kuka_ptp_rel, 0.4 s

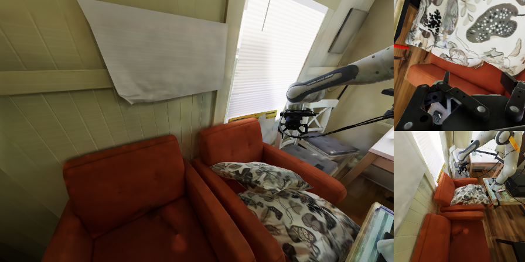R joints -33 28 12 -100 -3 103 52, 507 -198 112, -36 19 -91, 89 35 -28, 87. Camera 256 663 548, 73 -45 -52, -50 -86 3

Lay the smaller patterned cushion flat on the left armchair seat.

PTP_REL {A1 0.41, A2 13.52, A3 -2.18, A4 10.61, A5 1.25, A6 0.97, A7 5.66}
GRIP(87.7)
